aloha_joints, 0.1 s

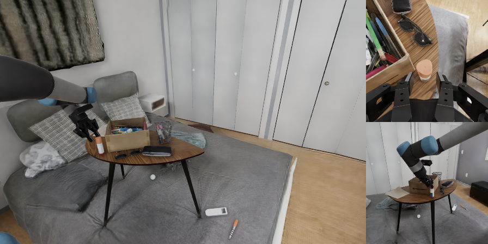R joints -164 -50 72 -96 -119 120, 647 194 103, -10 -54 -84, -98 18 0, 37. Camera -145 -395 572, 90 14 -41, 14 -99 -2
[-2.868, -0.864, 1.256, -1.684, -2.085, 2.095, 0.44]

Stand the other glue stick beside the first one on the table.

[-2.861, -0.875, 1.224, -1.638, -2.083, 2.102, 0.43]
